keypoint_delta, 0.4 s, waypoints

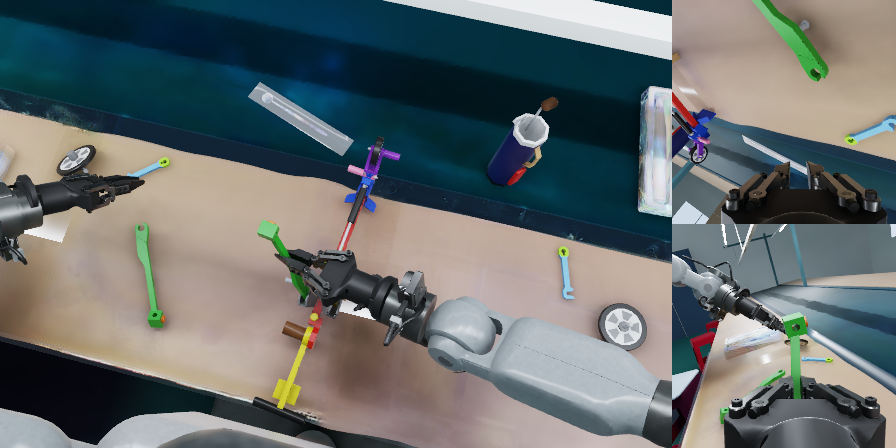R -87 898 223, -88 23 42, 47 24 85, 10. L -349 946 367, 68 59 43, -73 48 49, 20. Camera 1060, 0 96 29, 100 0 0

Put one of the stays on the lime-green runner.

R500500500504502508494498492 L472528536499502495484530479
